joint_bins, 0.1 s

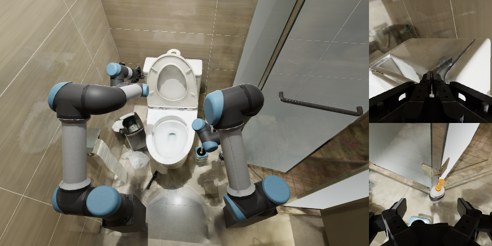R joints -164 -45 126 -172 -124 -271, 443 -227 486, 16 -54 -83, -96 -29 0, 80. L joints -190 -43 84 -171 -106 -72, 837 276 691, 56 -37 -74, 61 -41 68, 2. Camera -186 43 1641, 55 -4 -84, -6 -100 0

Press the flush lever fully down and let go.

128 128 128 128 128 128 242 128 129 128 128 128 128 6
